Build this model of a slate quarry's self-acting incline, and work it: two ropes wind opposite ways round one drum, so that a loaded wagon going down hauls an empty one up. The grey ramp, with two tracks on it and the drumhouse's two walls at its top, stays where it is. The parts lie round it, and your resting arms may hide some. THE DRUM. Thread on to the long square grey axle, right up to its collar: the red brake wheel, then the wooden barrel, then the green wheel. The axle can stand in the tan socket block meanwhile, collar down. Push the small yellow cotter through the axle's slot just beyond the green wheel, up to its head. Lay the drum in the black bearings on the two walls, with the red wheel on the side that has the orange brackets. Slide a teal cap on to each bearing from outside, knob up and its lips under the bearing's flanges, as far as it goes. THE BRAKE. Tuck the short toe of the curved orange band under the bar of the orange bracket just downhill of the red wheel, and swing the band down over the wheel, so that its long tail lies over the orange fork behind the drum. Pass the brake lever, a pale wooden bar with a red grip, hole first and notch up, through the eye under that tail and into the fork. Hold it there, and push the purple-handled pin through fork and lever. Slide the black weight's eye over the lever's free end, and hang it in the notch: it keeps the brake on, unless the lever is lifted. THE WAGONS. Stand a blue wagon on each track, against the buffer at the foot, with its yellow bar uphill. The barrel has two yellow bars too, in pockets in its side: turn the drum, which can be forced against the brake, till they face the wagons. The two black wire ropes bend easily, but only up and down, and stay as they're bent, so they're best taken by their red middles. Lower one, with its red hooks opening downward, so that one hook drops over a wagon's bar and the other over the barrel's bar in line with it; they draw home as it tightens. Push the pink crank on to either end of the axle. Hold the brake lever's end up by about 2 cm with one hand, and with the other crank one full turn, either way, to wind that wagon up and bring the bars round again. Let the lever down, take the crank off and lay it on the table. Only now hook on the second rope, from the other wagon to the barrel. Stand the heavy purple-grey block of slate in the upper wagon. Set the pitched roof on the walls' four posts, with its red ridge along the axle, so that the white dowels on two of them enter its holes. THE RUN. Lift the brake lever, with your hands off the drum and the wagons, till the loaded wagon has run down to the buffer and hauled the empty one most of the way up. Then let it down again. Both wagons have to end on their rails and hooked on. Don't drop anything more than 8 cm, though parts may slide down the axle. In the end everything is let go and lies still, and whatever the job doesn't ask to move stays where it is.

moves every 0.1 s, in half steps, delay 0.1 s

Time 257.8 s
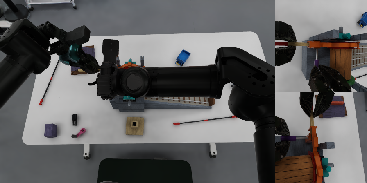C566 R468672336488590541599514498011e559595290 L453671351547588499499500400008e395607270

R498498506
R500500506
R502500506
R504500506
R504498506
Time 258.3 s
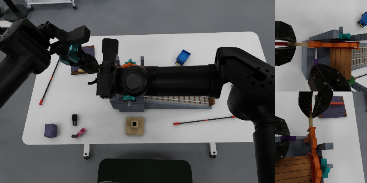C566 R468671337488590541599514498011e558595290 L453671351547588499499500400008e395607270

R504496506
R503496508
R499494508
R499496508
R497498508
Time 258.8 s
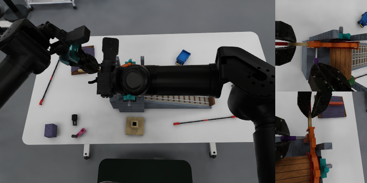C566 R468671337488590541599514498011e558594290 L453671351547588499499500400008e395607270

R500500506
R502500504
R502498504
R502498504
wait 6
R501500510498500498490
R501500518
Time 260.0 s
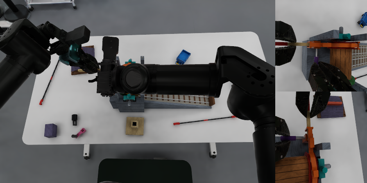C566 R468671338488590541599514498011e558594290 L453671351547588499499500400008e395607270

R501500516
R499500510
R501500512498502500490
R501500516
R501502520
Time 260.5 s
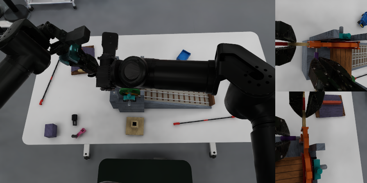C566 R468671341489591539599513498010e556593290 L453671351547588499499499400008e395607270

R501502520
R501502518
R501502512
R501502508e500512498
R501502508e502512498
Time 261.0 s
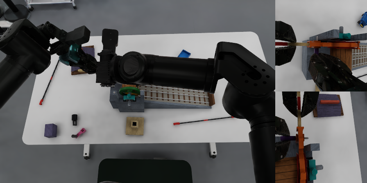C566 R468671344489591539599513498011e555593290 L453671351547588499499499400008e395607270

R502502506
R502502506
R501502508
R501502508
R502502506
R502502506
R501502508
R501502508
R502502506
R502502506
R501502508500502502514
R501502508500502502508
R502502506502502500505
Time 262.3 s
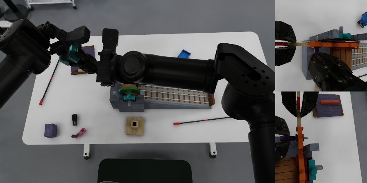C566 R469671345489591539599513497015e555594290 L453671351547588499499499400008e395607270

R496500496
R494502494
R498502498
R503482490
R505462482
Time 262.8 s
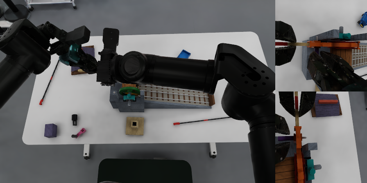C566 R469671345489591539599513497018e555594290 L453671351547588499499499400008e395607270

R503454486
R501460488
R524472496498500500500 L500500500502498500514
R544478503496502500500 L500500500502498500513
R565482511496504498500 L494492498500500500510
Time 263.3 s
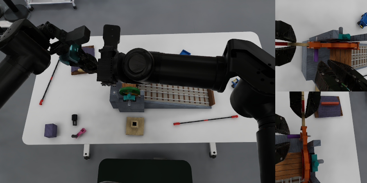C566 R472663341489592538599513497018e561591290 L453671351547588500499501400012e394607270

R568484505494504498500 L488482499
R568484505496504500500 L486476503
R568486507496504500540 L488472503
R570490505496506500540 L486472501
R572490505496506500540 L486470503
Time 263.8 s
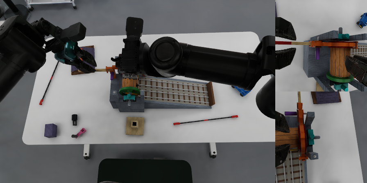C566 R490661342492594534599511492036e574589288 L451666350547588499499500400019e393605270

R546492501498504500535 L490482501
R546492505498506502523 L494488502
R558496502496506502513e543484483 L494488500
R576496505496508500505e552484480 L492484501
R548496501 L494488502
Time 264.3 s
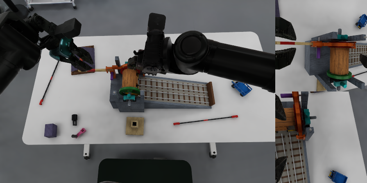C566 R505660343493595530598512486079e585587284 L448662350547588500499500400019e392604269

R546500501498506500500 L494500496502502504500
R560502498498508502500 L495506490503506508500
R576504503498510502500 L493510485505508510500
R546502499498506500500 L495508490504504506500
R544504497498506500500 L491512485505506510500
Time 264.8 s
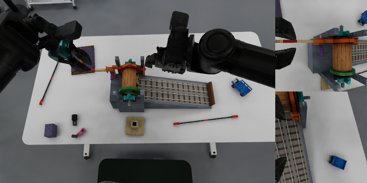C566 R520660344494596529597512480079e595586279 L447662349543590500495502400019e390603268

R558506496498508500500 L486518477507512515500
R576508501496512500500 L486520471509514517500
R546506497498508500500 L489516481505508512500
R546506499498508500500 L491516479505508512525
R560510496498510500500 L486518475509512517525
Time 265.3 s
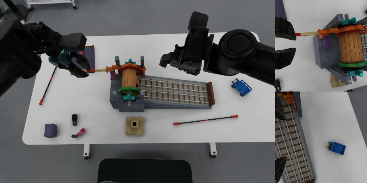C566 R533661343497596527596511473079e602586274 L445665344533594502486507401022e387602265

R576512499498514500500 L484520469511514519519
R546508499498508500500 L489516479505508510507
R544508497500508500500 L491516479505508510500
R560510498500510500500 L486518475509512517500
R576512497498514498500 L486522467509514519500
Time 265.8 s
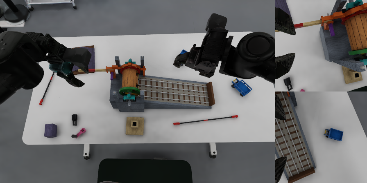C566 R547663343499597526593511465079e609586268 L441668339521598506475511404043e384601261

R546508499498508498500 L492516477505508510500
R546510497500510498500 L492516477505510510500
R562512496500512498500 L486518475509512517500
R577516495498514498500 L486522467511514519500
R546510499500510498500 L494516477507508511500
